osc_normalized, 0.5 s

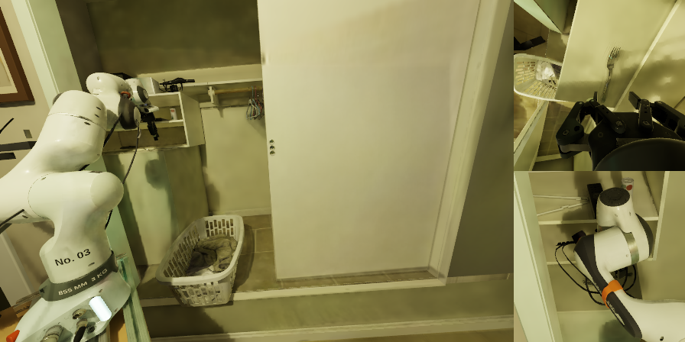R 660 -390 889, 21 -24 -95, 89 -35 28, 72. Camera -592 -87 861, 70 -68 -23, -71 -70 -8

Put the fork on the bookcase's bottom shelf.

[0.012, 0.035, -0.080, 0.126, -0.006, -0.121, -0.64]
